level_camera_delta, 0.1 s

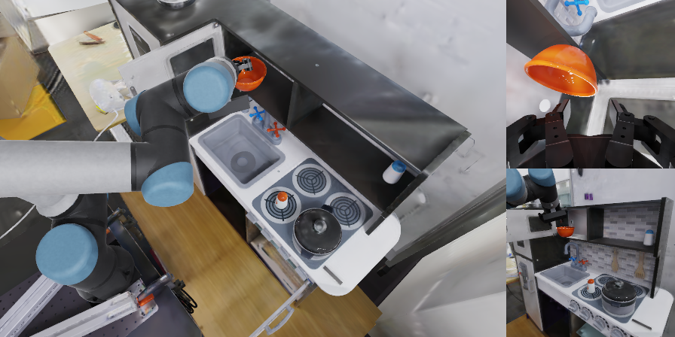R -67 498 596, 2 56 83, -96 24 -13, 47. Camera 1313, 0 85 52, 100 0 0

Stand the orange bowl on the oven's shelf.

R500501500500501500499
